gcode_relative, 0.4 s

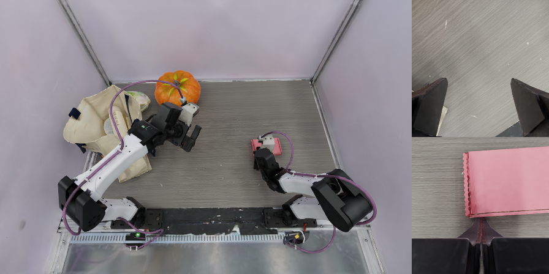R 267 -213 19, 83 0 -56, 1 -100 1, 0. L 271 107 204, 53 -39 -75, -60 -80 0, 87. Camera -168 12 962, 50 1 -87, -1 -100 -2

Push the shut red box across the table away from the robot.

T1 G91 G1 X0.0 Y1.9 Z-0.5
T2 G91 G1 X-0.6 Y-0.5 Z-0.7 A0.0 B0.1 C-0.2 S87.5
